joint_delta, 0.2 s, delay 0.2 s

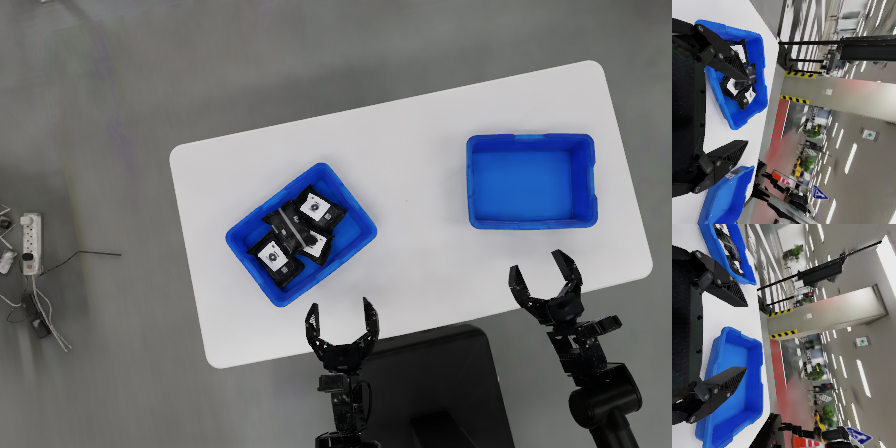R joints 39 -9 0 -124 -18 -3 4, 386 -210 210, 98 14 -15, 11 -97 -20, 103. L joints 40 5 5 -136 19 16 -6, 384 219 227, 96 -12 -24, -7 -97 23, 103. Camera 459 209 1233, 7 -1 -100, -21 -98 0

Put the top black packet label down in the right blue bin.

R456350487424491632526500 L402554505467588709643493
